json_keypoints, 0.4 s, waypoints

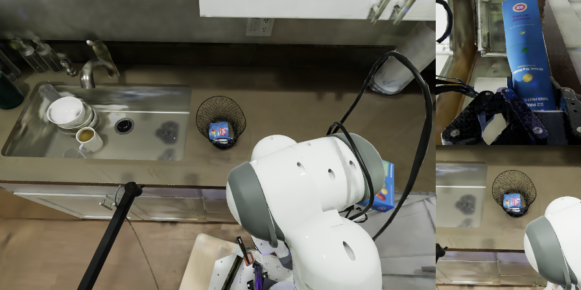R 380 -106 38, 70 -71 9, 9 -4 -100, 49. Camera 41 236 813, 45 14 -88, 29 -96 0
{"arm": {"points": [296.6, -20.6, 27.7, 377.5, -104.5, 72.2, 383.5, -106.9, 4.0]}}

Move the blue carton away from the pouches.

{"arm": {"points": [300.9, -26.1, 22.6, 380.2, -109.5, 86.7, 389.9, -112.8, -21.2]}}
